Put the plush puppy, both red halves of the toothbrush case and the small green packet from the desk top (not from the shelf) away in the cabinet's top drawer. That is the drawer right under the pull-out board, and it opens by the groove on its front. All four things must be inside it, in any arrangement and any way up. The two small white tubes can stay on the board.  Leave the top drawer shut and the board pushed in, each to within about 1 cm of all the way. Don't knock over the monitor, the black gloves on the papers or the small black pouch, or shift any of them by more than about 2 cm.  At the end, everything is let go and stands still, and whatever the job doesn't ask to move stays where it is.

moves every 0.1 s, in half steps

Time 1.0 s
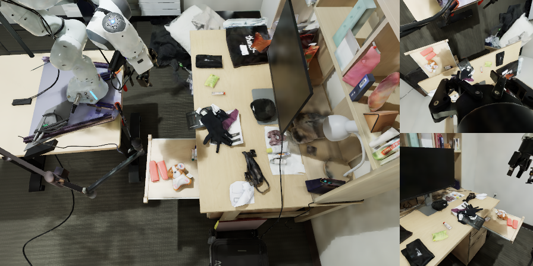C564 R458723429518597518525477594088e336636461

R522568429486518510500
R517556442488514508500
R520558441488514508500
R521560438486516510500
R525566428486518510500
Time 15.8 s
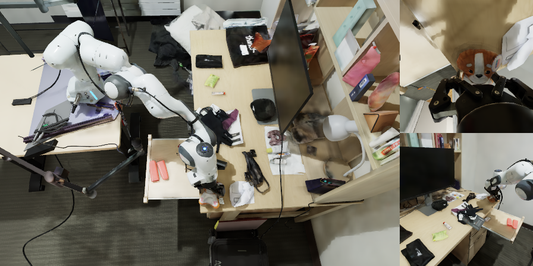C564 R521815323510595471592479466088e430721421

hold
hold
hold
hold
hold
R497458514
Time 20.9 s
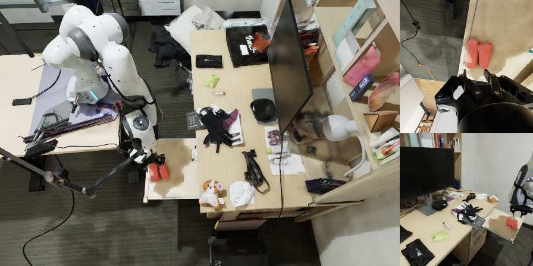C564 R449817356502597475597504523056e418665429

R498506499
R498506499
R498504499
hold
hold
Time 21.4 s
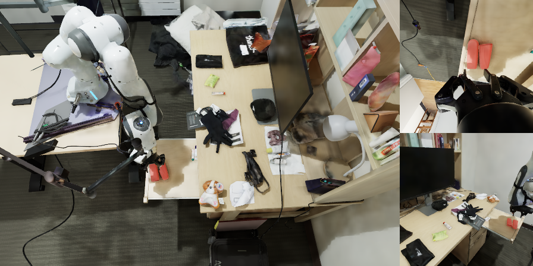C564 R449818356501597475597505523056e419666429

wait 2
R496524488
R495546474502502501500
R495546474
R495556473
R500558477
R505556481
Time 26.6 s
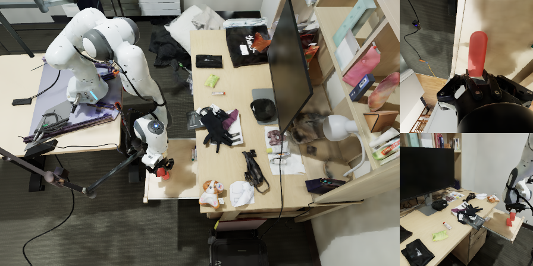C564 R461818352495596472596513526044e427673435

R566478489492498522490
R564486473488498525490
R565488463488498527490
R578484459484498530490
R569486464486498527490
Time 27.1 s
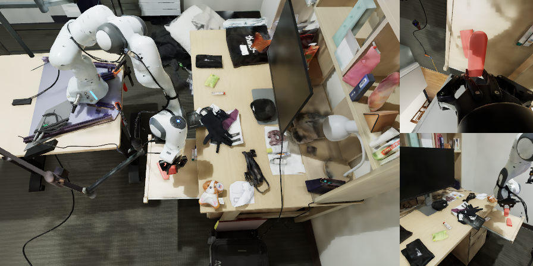C564 R474813352485594469593524529044e434678445

R575486466484498524490
R579484468484498524490
R586480466484498526490
R572482467484498524490
R576484469484498520490
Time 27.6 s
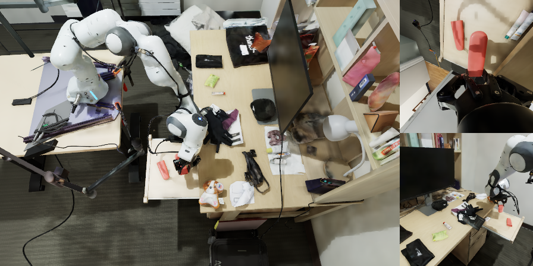C564 R489810351477591465589534531044e438686448

R580486468485498518490
R589484469485498516490
R575486471486500514490
R579490472488500508490
R581492473490502503490
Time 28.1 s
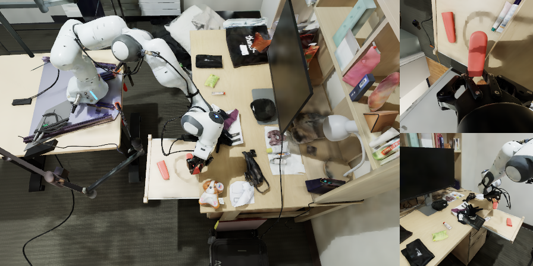C564 R504808351475589462586538533044e440695447

R591494475492502499490
R575496477494502498490
R580504485498504489490
R586510492503504480490
R590512500507504477490
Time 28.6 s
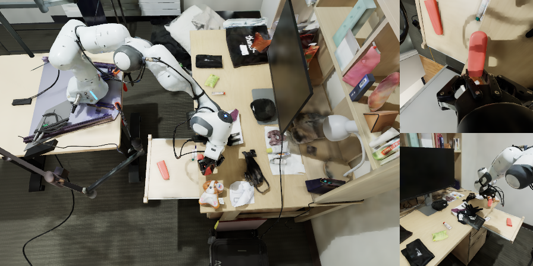C564 R519807350483591462588531535044e440703442

R596514502509504469490
R594516501510504467490
R587518501510504467490
R562516496505504476490
R548524492503502482490
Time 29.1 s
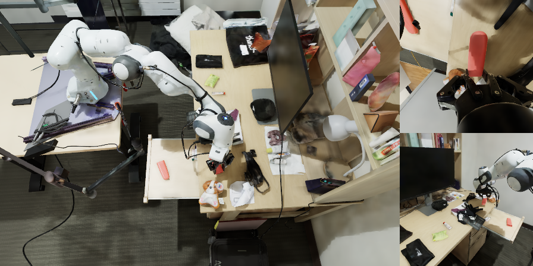C564 R532808352499595469593512535044e439709436

R540530491502502484490
R539534493503502486490
R534534494502502488490
R531530492500502489490
R526524493500502489490
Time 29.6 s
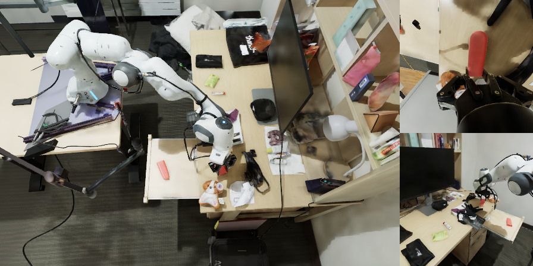C564 R537813352506596472594505535044e438714433

R524522494499502491490
R524520494500502494490
R524518494
R519518494
R511518498
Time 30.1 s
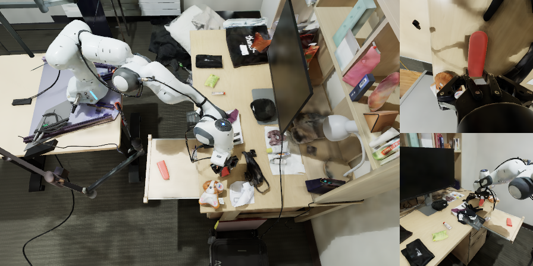C564 R540815351510595472593501536044e437719431

R506516500e489542485
R504512501
R500506500e492522493
R495504496e495518496
R493504495497504503520
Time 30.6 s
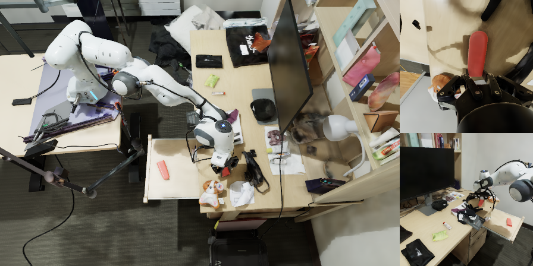C564 R541817352510596473594500535044e435723430

R499502497497502503520
R503496497496500500520
R507492498497500501514
R507492498498500499505
R505492498e500500500
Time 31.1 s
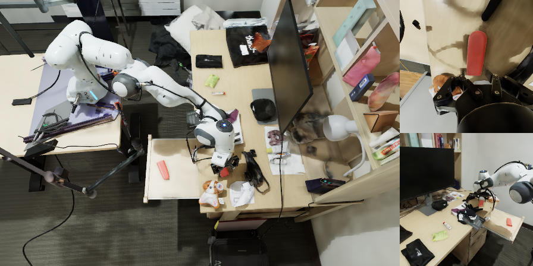C564 R541817352509596472594501534064e435725429

R501496496
hold
hold
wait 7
R486462514501498503500
R470424527505498504500
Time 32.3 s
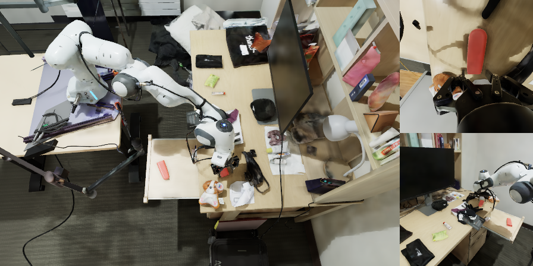C564 R541815351510595471594501534064e435723430

R441428531513496511500e521334540
R411444537523492519500
R390470537530490522500
R409492538527492519500
R409508543530492516500
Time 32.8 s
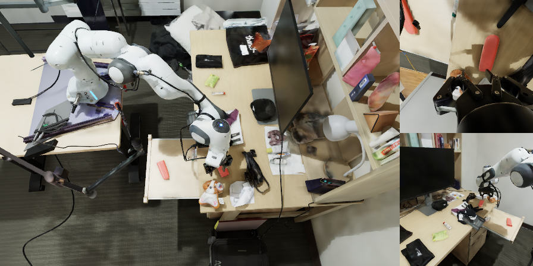C564 R528808350501597477593508537064e437705432

R411514543530490516500
R403518542534490517500
R426508538528492511500
R428504539527494508500
R422502541524494505500
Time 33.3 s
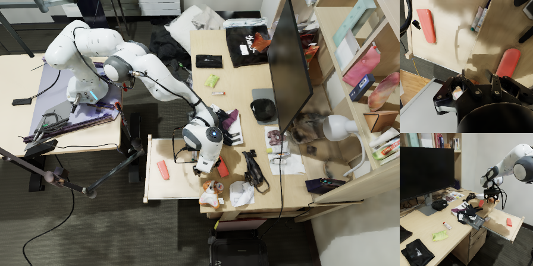C564 R513813351492599487591513540064e435699430

R411504543526494505500
R431498542520496503500
R431496542518496498500
R427496545515498495500
R417500545514498492500
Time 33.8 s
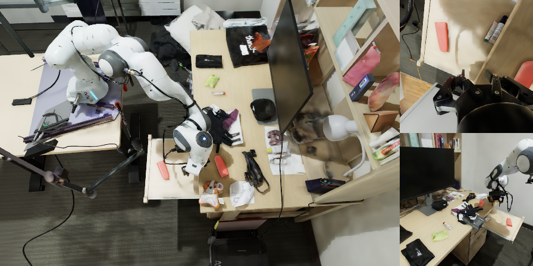C564 R499816353487599494590515542064e433691430

R435496542511498493500
R432494545508498490500
R429494546505500487500
R415496549502502484500
R434492545503500486500
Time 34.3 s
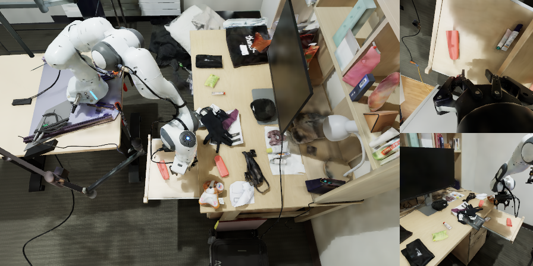C564 R484818354490599493591512540064e430682431

R428490548501500485500
R428488550499502485500
R421490549499502485500
R434488545501500485500
R443488543501500485500
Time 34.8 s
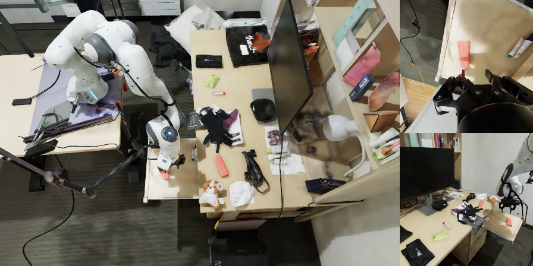C564 R471819358494599490592509537064e427674433

R452486537501500485500
R459486534501500487500
R465486531500500489500
R472484530500498489500
R480486529500498489500
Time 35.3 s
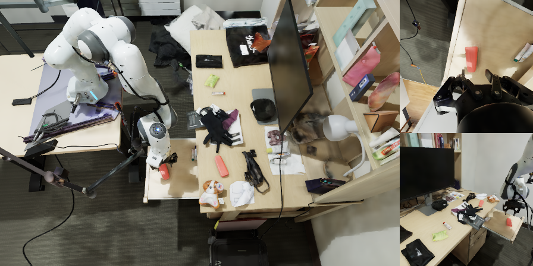C564 R462820360498599488593507535064e423670432

R484486526502498490500
R485486522502498490500
R486486520501498492500
R486486520501498492500
R492486521501498492500
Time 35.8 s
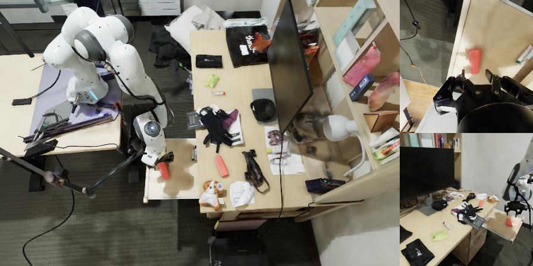C564 R458820361499599487594505534064e422668431

R499486519501498492500
R504484519503496493500
R506484517502496494500
R507484515502496494500
R507486515502496494500
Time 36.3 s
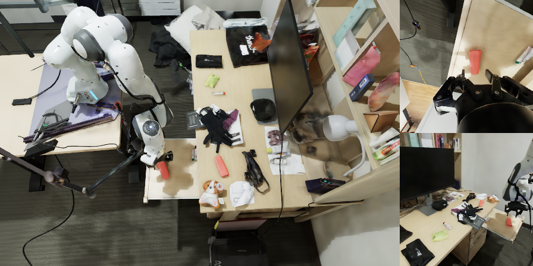C564 R458820362501599487594504535064e421667431

R505488515
R501492509
R499494504
hold
hold
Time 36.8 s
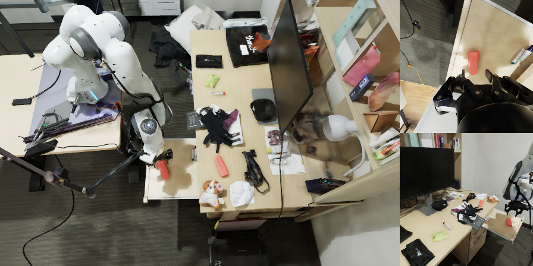C564 R458818363503599488593502536064e419665431

R503504499
R503504499
R501504498
R501504498
R501504498
R501504498
R501504498
R501504498
R501504498
R501504498
R501504498
R501504498
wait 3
R503500497
R503500497
R506526496500498500500
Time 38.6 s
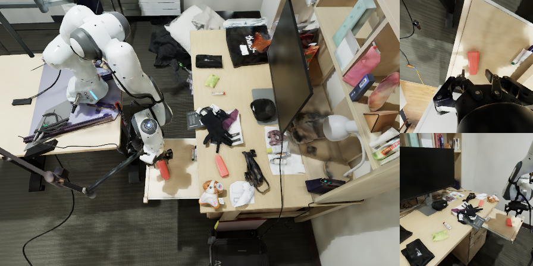C564 R458818363503599488593502536064e420666430

R507552494500494500500
R507552494
R505560491
R504556489
R505550487
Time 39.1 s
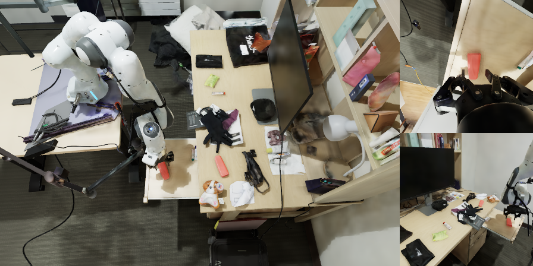C564 R459827363502599488593503538064e422672427

R504536489
R504530489
R505526491
R505524491
R505520493
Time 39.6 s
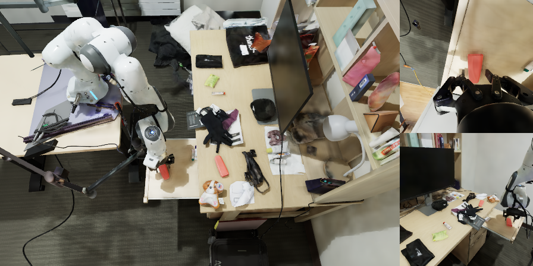C564 R459833362502599487593503538064e424677425

R503520493
R502520494
R502518494
R502514494
R504512495
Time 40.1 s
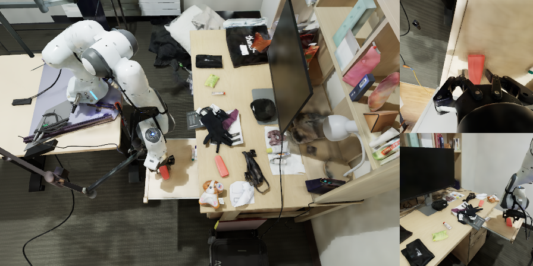C564 R459836362502599487593503538064e425680424

R504506495
R503504497
R501502496
hold
hold
hold
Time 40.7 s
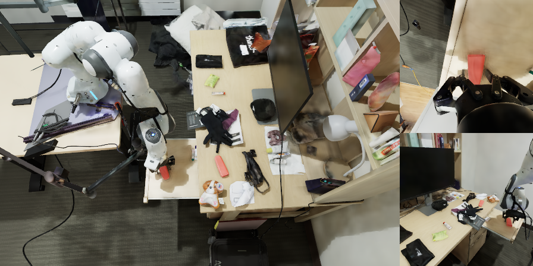C564 R460837362502599488592503538064e425681423

hold
hold
R500498500500498500460
R502498501500498500460
R501498503500498500460
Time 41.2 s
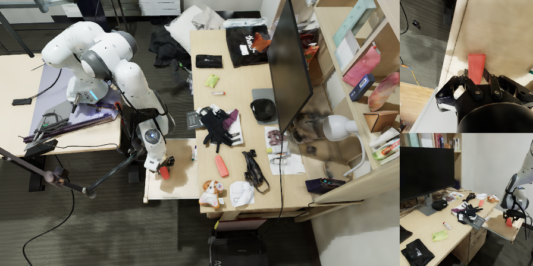C564 R460837361503599488592502539047e424681422

R501498503500500500460
R500498500500500500460
R500500500500500500461
R500500500500500500461
R500500500500500500461
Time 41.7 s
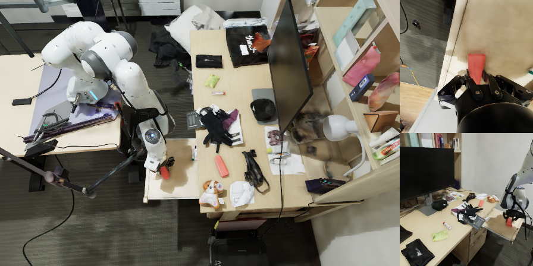C564 R460837361503599488592502539039e424680423

R500500500
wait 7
R499466502
R499434504
R518404505501504498490
R530384505501508498490
R548398510503512499490
R564422511503516499490
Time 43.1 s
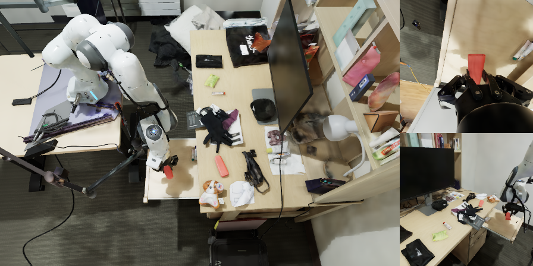C564 R468823358507599486593498537039e423673426

R573448511503520499490
R580466504502522501490
R582476497502522501490
R585480491502522501490
R590486489502522501490
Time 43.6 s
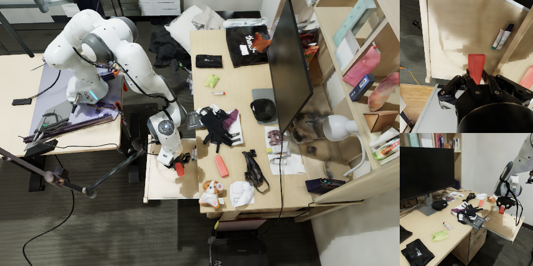C564 R484816359510598485596495527039e426673433

R592488490503524503490
R593490492502524505490
R595490497502524507490
R591492502503524510490
R582494503502522511490
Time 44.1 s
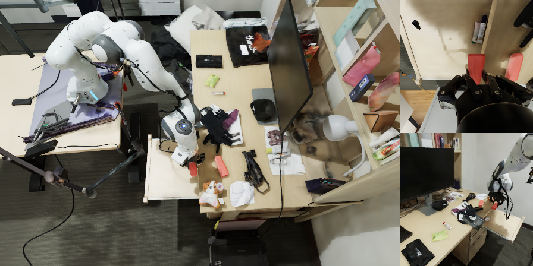C564 R501812359508599487599494515039e431679436

R566496499499518513490
R551508496499516513490
R536518494499514513490
R526524495499512513490
R519524494498510512490
